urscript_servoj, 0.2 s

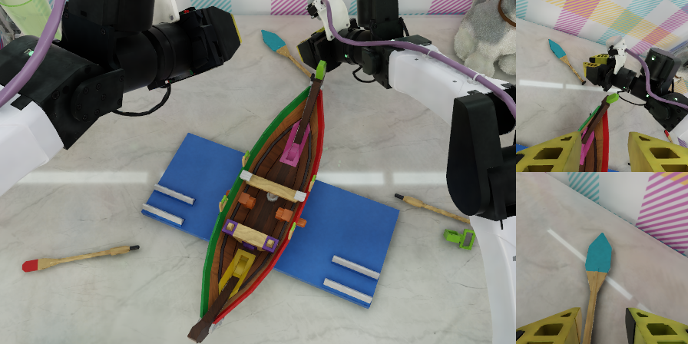R joints 15 145 115 -6 -24 -16, 625 -74 72, 62 57 -54, 68 -73 0, 28. L joints -29 90 85 -27 4 -38, 414 69 302, 71 -47 -53, -13 -83 55, 30. Camera 12 2 714, 46 3 -89, 1 -100 -2
servoj([0.2575, 2.5356, 2.0051, -0.0965, -0.4165, -0.2848]) # right
rq_move(178) # right
servoj([-0.5033, 1.5674, 1.4762, -0.4634, 0.0737, -0.6577]) # left
rq_move(172) # left

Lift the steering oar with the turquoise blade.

servoj([0.2730, 2.5710, 1.9653, -0.0314, -0.4030, -0.2871]) # right
rq_move(176) # right
servoj([-0.5059, 1.5785, 1.4278, -0.3198, 0.0149, -0.7012]) # left
rq_move(170) # left
